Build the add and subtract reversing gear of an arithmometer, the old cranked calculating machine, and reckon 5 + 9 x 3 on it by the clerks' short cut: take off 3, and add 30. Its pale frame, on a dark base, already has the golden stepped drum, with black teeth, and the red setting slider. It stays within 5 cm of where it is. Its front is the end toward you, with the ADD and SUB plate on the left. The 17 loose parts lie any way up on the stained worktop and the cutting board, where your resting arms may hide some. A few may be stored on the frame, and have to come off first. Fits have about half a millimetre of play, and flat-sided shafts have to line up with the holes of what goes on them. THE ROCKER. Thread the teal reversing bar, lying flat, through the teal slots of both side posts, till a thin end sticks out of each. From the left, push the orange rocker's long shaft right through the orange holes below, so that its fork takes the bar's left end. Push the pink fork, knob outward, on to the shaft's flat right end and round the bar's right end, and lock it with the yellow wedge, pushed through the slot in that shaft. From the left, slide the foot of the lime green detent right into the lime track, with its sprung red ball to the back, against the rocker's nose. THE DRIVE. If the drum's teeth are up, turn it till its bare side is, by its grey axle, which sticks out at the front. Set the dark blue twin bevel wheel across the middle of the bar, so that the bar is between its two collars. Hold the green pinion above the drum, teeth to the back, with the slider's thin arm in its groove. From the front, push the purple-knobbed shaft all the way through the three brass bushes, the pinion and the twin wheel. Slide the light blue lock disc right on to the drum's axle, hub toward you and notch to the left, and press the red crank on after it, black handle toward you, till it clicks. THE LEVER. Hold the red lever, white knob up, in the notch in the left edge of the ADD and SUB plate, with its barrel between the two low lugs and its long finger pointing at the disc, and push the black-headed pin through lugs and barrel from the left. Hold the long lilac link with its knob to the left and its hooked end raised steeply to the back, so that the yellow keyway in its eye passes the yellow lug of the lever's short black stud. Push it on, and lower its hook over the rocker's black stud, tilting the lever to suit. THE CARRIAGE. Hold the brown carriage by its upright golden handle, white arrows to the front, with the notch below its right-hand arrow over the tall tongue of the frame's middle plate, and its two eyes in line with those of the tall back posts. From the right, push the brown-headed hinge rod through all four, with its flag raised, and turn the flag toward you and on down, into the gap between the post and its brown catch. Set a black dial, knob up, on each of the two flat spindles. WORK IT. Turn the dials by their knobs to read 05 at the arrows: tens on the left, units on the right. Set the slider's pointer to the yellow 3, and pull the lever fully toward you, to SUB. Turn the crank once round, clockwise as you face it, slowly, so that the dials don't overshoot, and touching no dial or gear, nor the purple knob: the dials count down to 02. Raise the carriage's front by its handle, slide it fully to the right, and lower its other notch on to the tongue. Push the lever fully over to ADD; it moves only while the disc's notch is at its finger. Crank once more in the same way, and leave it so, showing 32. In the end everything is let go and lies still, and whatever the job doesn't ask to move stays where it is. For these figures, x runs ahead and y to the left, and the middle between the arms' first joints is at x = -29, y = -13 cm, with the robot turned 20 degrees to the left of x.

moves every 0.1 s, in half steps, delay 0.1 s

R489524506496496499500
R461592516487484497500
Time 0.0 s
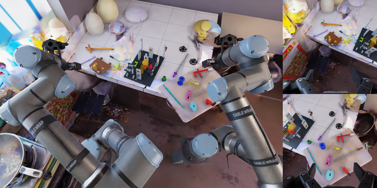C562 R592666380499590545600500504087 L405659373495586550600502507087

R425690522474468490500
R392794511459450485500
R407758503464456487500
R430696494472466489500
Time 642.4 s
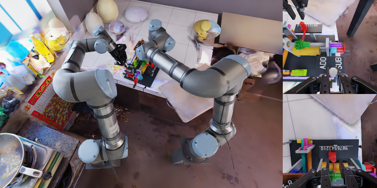C562 R517725438499600500457500410027 L469728431546587482458504409018

L494502486511500494490
L494502486510500495490
L495502488510500495490
L495502488508500497490
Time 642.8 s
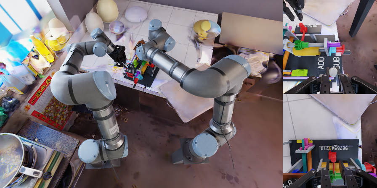C562 R517725438499600500457500410027 L468729429549586487458510410018

L495502490508500497490
L495502490505500497490
L495502490505500497490
L497502492505500497490
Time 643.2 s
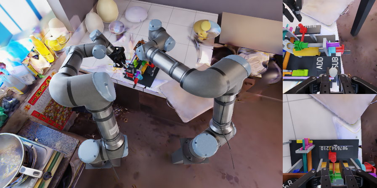C562 R517725438499600500457500410027 L468729429550586489458513410018

L495502490505500497490
L495502490505500497490
L495502490505500497490
L495502490505500497490
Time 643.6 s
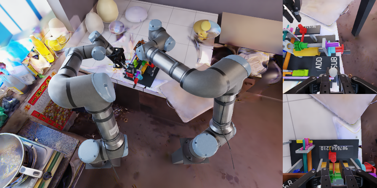C562 R517725438499600500457500410027 L467729428551586491459516410018

L495502490508500497490
L497502492508500497490
L497502492505500497490
L497502495
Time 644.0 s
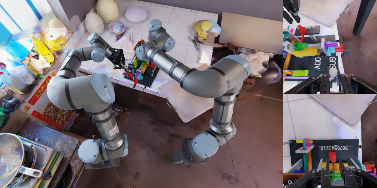C562 R517725438500600500457500410027 L467729427552585494459519411017

L498502496
hold
hold
hold
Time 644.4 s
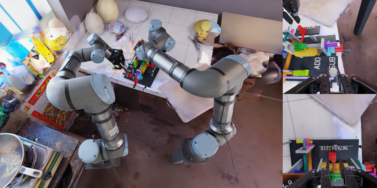C562 R517725438500600500457500410027 L467729426553585495459520411017

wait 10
L500502497500502500514
L500502497500502500510
L493492499500502500510
L486480498500500500510
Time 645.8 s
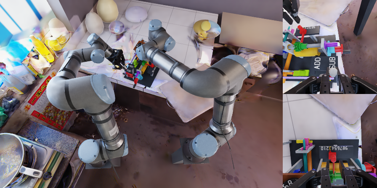C562 R517725438500600500457500410027 L467729426553585494459520411021

L480468501
L478462504
L475456504
L475456504
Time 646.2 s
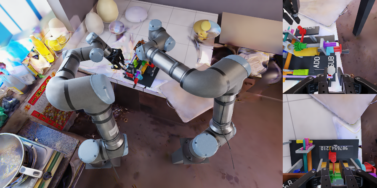C562 R517725438500600500457500410027 L465728426553585494458519411027

L472454505
L475454504
L480464504
L486474504
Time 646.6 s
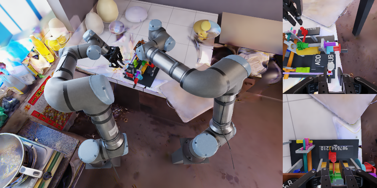C562 R517725438500600500457500410027 L463723426553585494459519411027

L490482502
L493488502
L496492502
L499496501
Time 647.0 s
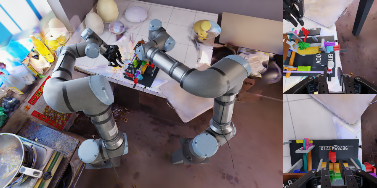C562 R517725438500600500457500410027 L461720427553585494459520411027

hold
hold
hold
hold
hold
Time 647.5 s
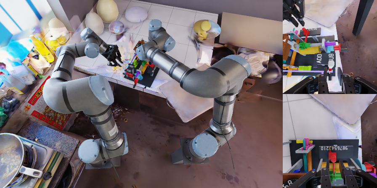C562 R517725438500600500457500410027 L460719427553585495459520411027

L501504499
L503504497
hold
R474498485503490500500
R410494444513466501500
R329488383526434501500
R261482315538404502500
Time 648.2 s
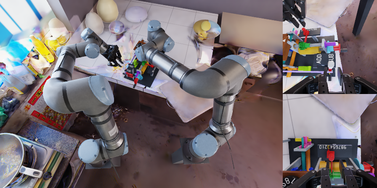C562 R515726437500600501459500409027 L461720427553585495459520411027

R295484334534418501500
R287482297538408502500
R349486348527432503500
R355486332529430504500
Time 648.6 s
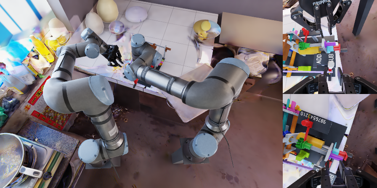C562 R490724419497599514492513401027 L461720427553585495459520411027

R385488355523440504500
R418490390519456503500
R447494427511472502500
R472496459507484501500
